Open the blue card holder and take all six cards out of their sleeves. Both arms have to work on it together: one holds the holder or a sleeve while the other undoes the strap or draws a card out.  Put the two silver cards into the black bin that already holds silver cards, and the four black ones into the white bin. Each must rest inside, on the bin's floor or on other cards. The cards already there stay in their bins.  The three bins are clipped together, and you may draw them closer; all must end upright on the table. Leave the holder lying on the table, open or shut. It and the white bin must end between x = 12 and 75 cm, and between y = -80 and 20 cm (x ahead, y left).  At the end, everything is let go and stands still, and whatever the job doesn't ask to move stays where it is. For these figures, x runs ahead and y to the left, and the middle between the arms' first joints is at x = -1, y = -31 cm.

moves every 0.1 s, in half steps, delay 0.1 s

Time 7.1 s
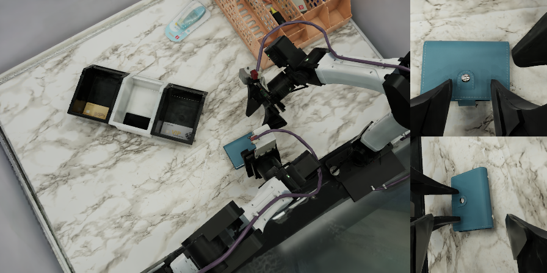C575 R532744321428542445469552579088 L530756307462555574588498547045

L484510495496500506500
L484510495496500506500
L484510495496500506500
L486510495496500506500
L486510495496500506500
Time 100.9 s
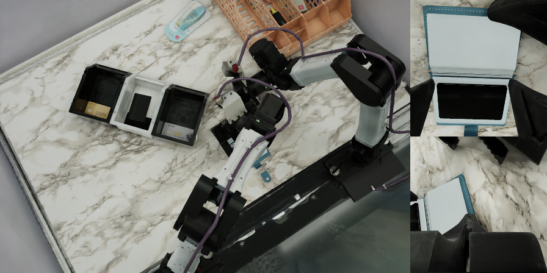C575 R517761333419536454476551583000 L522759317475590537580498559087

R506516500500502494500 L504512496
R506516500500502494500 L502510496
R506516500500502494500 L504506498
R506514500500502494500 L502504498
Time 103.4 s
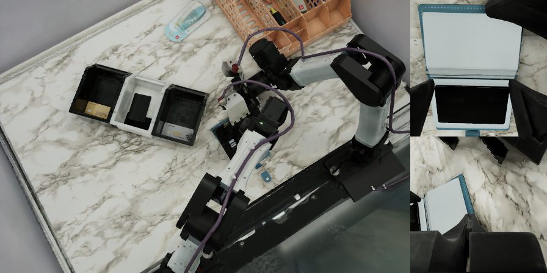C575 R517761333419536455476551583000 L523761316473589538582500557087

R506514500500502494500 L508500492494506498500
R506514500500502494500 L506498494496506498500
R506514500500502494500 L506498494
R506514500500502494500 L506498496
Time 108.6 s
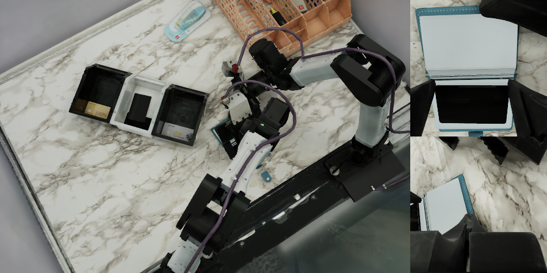C575 R517761333419536454476551583000 L523761317473587541585502552084

R506514500500502494500 L483486523514494507500
R506514500500502494500 L485488521512494507500
R506514500500502494500 L487492519510494504500
R506514500500502494500 L489496514506492502500
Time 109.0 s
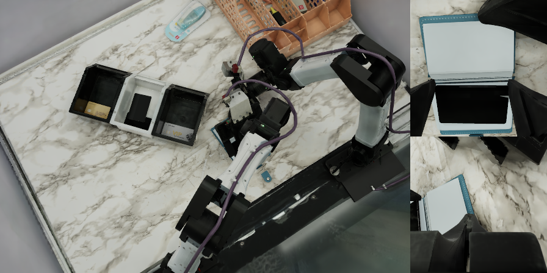C575 R517761333419536454476551583000 L523759318472585544586502551084

R506514500500502494500 L489498512504492502500
R506514500500502494500 L492498508504494502500
R506514500500502494500 L496500506502494500500
R506514500500502494500
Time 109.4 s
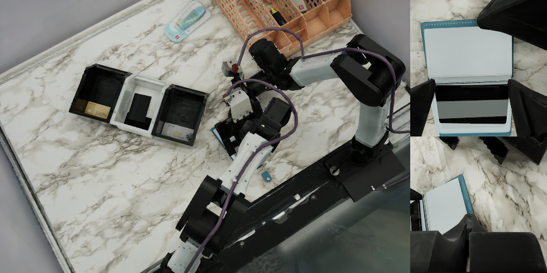C575 R517761333419536454476551583000 L522758319470583546585502552084

R506514500500502494500 L500504498
R506514500500502494500 L500504496
R506516500500502494500 L500504496
R506514500500502494500 L502504496
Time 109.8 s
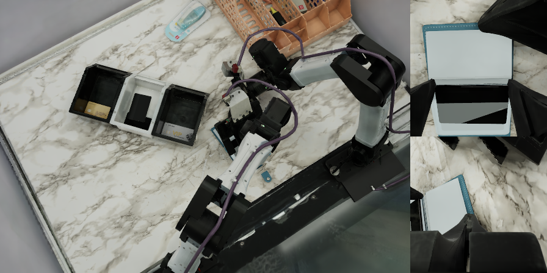C575 R517761333419536454476551583000 L522758320469583547585502553084

R506514500500502494500 L502504496
R506514500500502494500 L502504496
R506514500500502494500 L502504496
R506514500500502494500 L502506496
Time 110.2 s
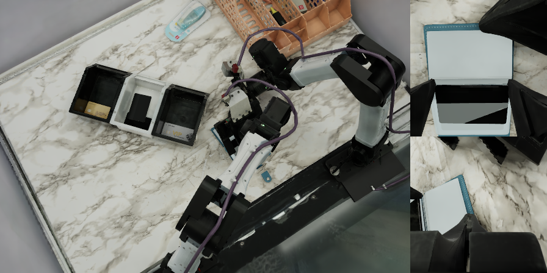C575 R517761333419536454476551583000 L522758320469583546584501554084

R506514500500502494500 L502506496
R506514500500502494500 L502504496
R506514500500502494500 L502504496
R506514500500502494500 L502504496
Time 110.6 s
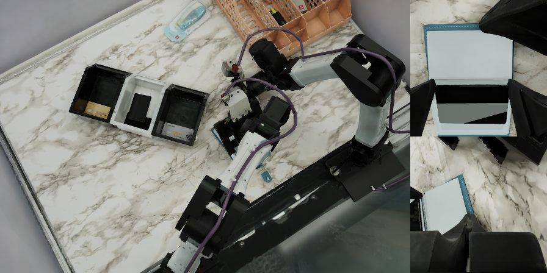C575 R517761333419536454476551583000 L522758320469583546584501554084

R506514500500502494500 L496502506504502504500
R506514500500502494500 L489500516510502508500
R506514500500502494500 L483496525515502513500
R506514500500502494500 L476494535521502517500
R506514500500502494500 L472490545529502521500
R506514500500502494500 L468490547533500522500
R506514500500502494500 L470474539529500519500
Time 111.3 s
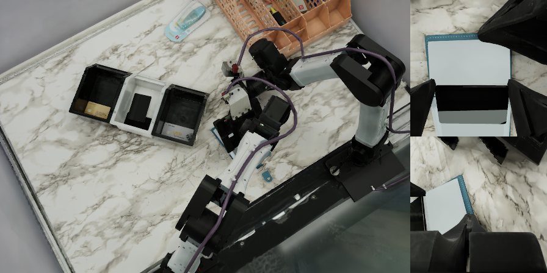C575 R517761333419536454476551583000 L520757323467579551585502553084

R506514500500502494500 L475458529525500517500
R506514500500504494500 L478432509516500511500
R506514500500504494500 L480408489508500506500
R506514500500504494500 L483414485506502506500
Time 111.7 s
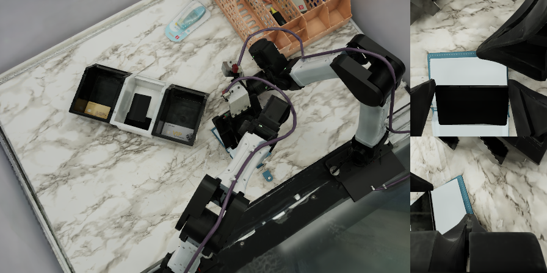C575 R517761333419536454476551583000 L518755326463574556584501554084

R506514500500502492500 L483424487504502506500
R506512500500502494500 L485450487504502506500
R506512500500502494500 L486466489502502508500
R506512500500502494500 L486468489502502508500
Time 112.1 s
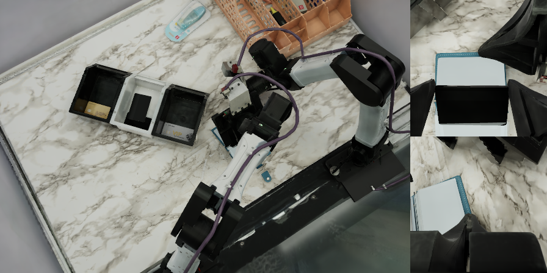C575 R517761333419536455477550583000 L518749326463574557584500554084

R506512500500502494500 L486468489502502508500
R506512500500502494500 L488470491504502506500
R506512500500502494500 L490476496504502506500
R506512500500502494500 L494486498
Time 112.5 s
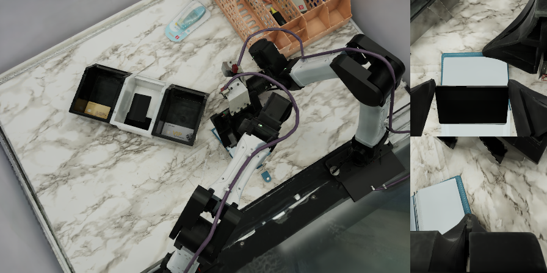C575 R517761333419536455477550583000 L517746325462573557584501554085

R506512498500502494500 L498498498
R508512500500502494500 L500506498
R506512500500502494500 L500510498
R506512500500502494500 L498510498
